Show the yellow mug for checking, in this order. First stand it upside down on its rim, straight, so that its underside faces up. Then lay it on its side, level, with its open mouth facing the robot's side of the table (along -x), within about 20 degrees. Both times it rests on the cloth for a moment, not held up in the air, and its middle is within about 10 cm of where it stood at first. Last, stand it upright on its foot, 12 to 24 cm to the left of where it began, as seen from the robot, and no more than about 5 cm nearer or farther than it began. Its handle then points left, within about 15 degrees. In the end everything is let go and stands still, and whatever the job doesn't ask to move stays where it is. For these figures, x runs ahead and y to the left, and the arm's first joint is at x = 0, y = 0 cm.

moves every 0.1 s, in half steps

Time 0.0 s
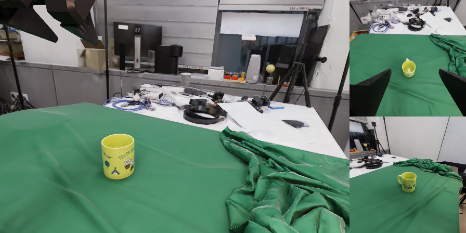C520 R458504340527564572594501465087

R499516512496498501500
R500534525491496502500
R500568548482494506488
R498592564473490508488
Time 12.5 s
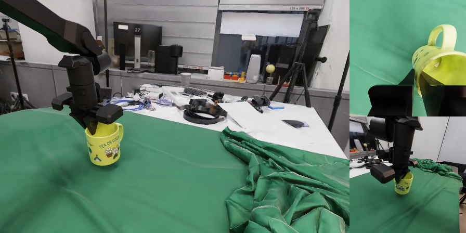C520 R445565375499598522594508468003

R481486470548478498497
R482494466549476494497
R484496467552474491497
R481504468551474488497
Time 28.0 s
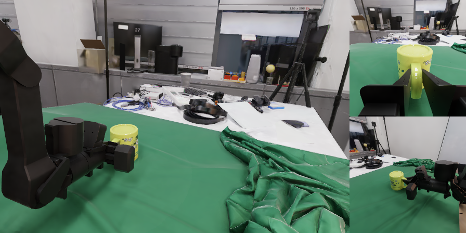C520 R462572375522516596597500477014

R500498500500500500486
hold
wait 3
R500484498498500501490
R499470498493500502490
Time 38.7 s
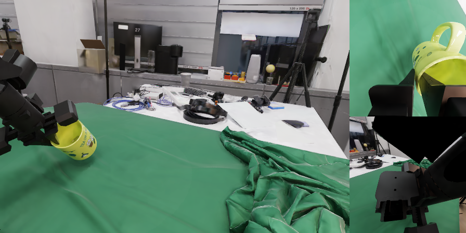C520 R426569365516585550584462539003

R470488519450454479497
R472490522451452483497
R472492522452450488497
R473496524453452490497
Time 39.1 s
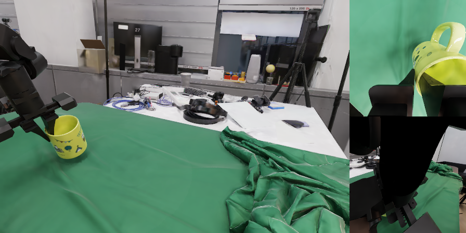C520 R420568369513597522561475575003

R472496528453452492497
R477496525460458496497
R480496522466464497497
R487498517480476499497
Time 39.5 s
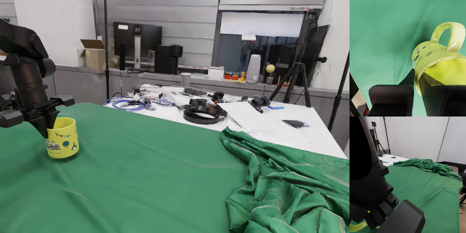C520 R416569373512599498537498593003

R493496511488486499497
R498496508496494499497
R501494504
R501494504
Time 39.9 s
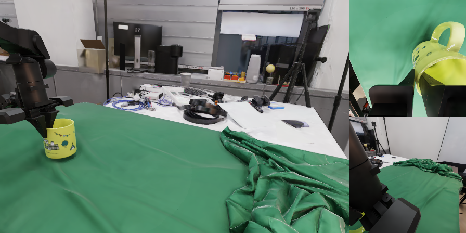C520 R415569374513599493534502594003

R501496504
R499496504
R501496502
R501496502
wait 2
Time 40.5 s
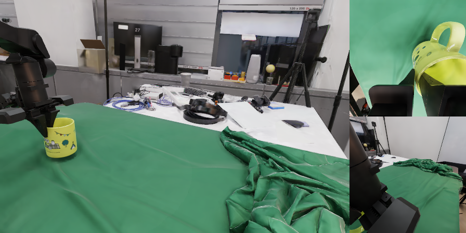C520 R415568374513599494534501594003

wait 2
R500506500502498500497
R500514500500492500497
R500520502500490500497
R500520502502488500497
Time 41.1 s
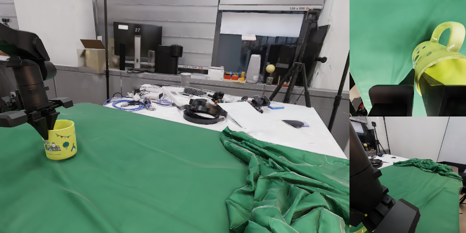C520 R415571374513599495529501596003

R500516500500492500497
R500512500500494500497
hold
hold
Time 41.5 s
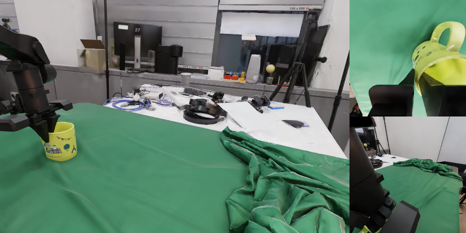C520 R415573374513599497525500597003

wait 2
R500504500
R500508500
R500510500
R500500500
R500500500
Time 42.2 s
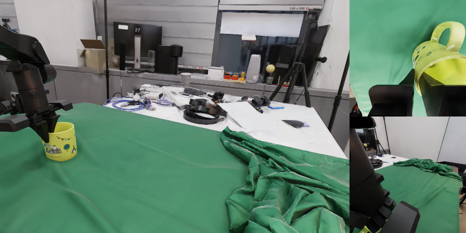C520 R415573374513599497525500597003

hold
hold
hold
R500502500500500500523
R500502500500500500523
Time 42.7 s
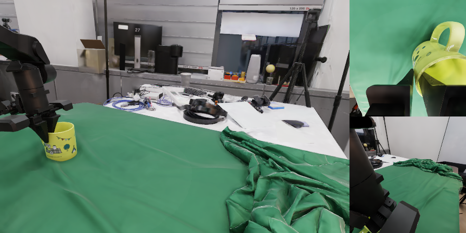C520 R415573374513599497525500597017

R500502500500500500519
hold
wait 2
R498482500502500500506
R496462501503500503506
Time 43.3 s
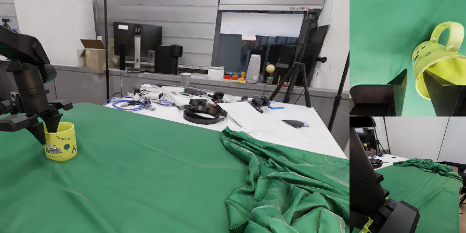C520 R415571375513599498525499597030

R494422500513500507505
R492396500521500514500
R488398499532502519540
R488414497536502522540
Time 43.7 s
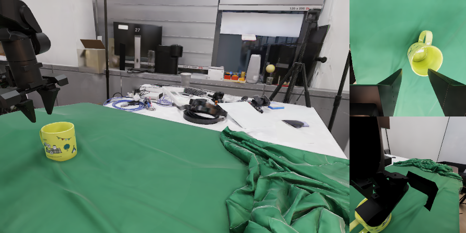C520 R414553374503599514526486595057

R485452496527500515539
R484478498518498511518
R490494498509498504505
hold
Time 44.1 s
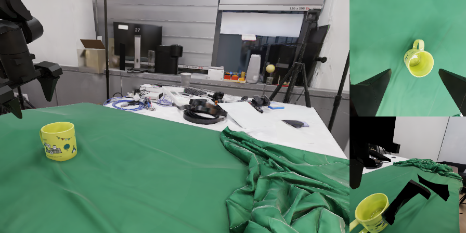C520 R411548374496597525527477594086

hold
hold
hold
hold
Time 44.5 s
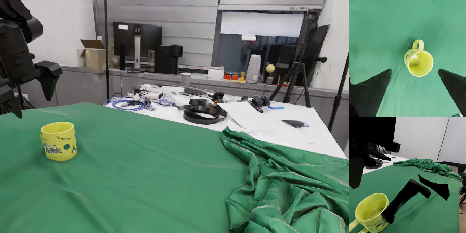C520 R411548374496597525527477594086

hold
hold
hold
hold
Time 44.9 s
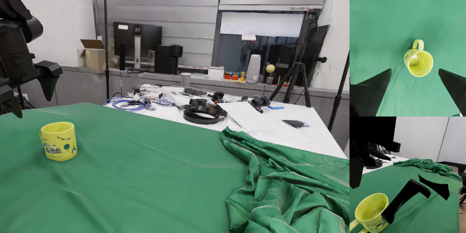C520 R411548374496597525527477594086

hold
hold
hold
hold
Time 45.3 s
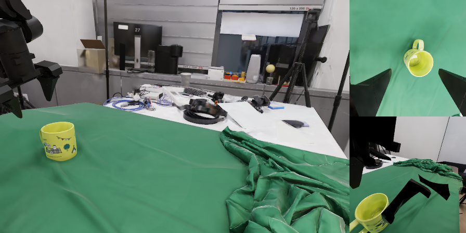C520 R411548374496597525527477594086

done
